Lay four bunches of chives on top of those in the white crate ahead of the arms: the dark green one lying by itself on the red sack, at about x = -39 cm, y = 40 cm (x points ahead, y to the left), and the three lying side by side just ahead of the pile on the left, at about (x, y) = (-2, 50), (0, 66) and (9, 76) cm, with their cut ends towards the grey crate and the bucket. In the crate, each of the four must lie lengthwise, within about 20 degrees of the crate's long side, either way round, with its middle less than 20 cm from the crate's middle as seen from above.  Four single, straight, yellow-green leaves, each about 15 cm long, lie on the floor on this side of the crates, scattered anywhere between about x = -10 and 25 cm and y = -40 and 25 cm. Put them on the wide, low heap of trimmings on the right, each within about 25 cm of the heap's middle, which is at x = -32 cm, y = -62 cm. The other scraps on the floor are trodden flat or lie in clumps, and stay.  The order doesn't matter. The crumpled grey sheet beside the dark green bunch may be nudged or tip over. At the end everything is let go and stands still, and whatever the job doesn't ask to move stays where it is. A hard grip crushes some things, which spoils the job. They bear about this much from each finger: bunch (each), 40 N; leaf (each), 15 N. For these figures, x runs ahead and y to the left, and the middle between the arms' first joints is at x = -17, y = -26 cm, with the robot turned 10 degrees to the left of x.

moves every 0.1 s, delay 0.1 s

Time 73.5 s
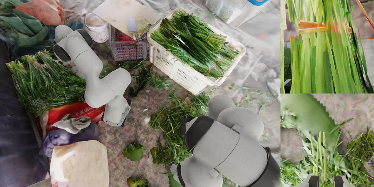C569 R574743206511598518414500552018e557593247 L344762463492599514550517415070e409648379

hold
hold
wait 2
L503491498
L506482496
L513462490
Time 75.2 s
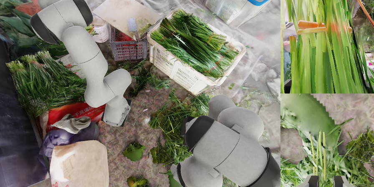C569 R574743206511598518414500552018e557593247 L374703448492599515545517412070e431590358

L551459485500504499500
L556464487500505499500
L557465488500506500500
L559471489501506500500
L560474489500507499500
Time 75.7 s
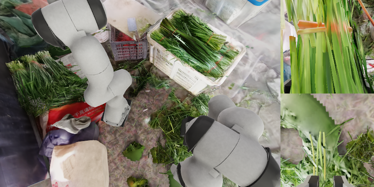C569 R574743206511598518414500552018e557593247 L402683442493599516535517408070e448576341

L563478491500507499500
L563479492500508500500
L564481492501508500500
L564482492501507499500
L564482492501507499500
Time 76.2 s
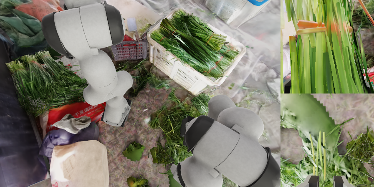C569 R574743206511598518414500552018e557593247 L436672437496598517521517404070e463571325

L564482493500508499500
L565483493500508499500
L565484494500508499500
L565485494501508499500
L566486494501508499500
